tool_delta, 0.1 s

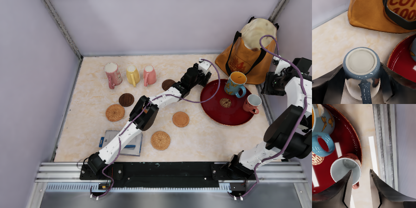R 512 710 454, 11 82 56, 99 -2 -17, 30. L 260 788 634, 71 14 69, 69 1 -72, 57. Camera 855, -3 87 49, 100 4 0

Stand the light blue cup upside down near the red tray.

R478495506504491500501 L502486505502508500460
